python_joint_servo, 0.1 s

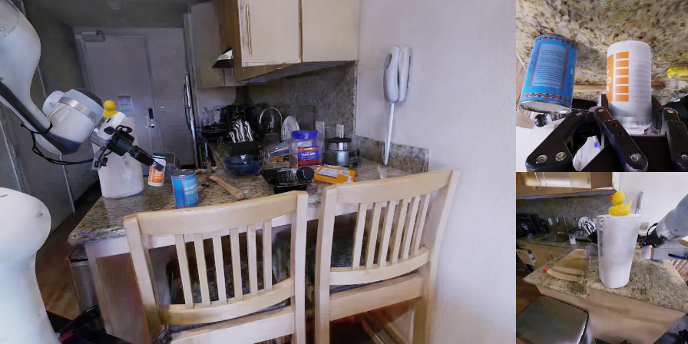R joints 7 -11 19 -139 -60 133 106, 526 122 118, 56 -48 -67, 64 77 -2, 49. Camera -165 -552 330, 88 39 -27, 39 -92 -6
arm.servo_j([0.131, -0.187, 0.330, -2.424, -1.045, 2.319, 1.856])
arm.gripper.move(0.049)

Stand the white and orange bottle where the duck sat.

arm.servo_j([0.175, -0.314, 0.465, -2.597, -1.199, 2.197, 2.132])
arm.gripper.move(0.008)
